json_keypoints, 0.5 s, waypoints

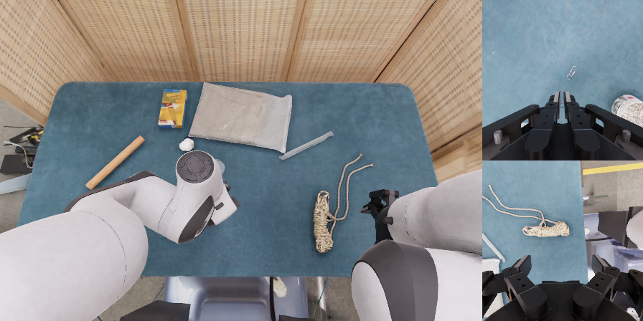R 332 -251 321, 1 1 -100, -100 1 -1, 85. L 409 95 72, -1 0 -100, -69 73 1, 7. Camera 258 -7 861, 35 4 -93, 11 -99 0
{"right": {"points": [330.7, -252.2, 440.6, 384.4, -252.0, 321.1, 279.4, -250.5, 320.0]}, "left": {"points": [410.0, 94.9, 191.7, 400.1, 105.0, 71.8, 418.4, 85.5, 71.6]}}

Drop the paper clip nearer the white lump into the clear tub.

{"left": {"points": [375.2, 168.4, 197.7, 367.9, 176.0, 77.7, 381.8, 161.2, 77.7]}}
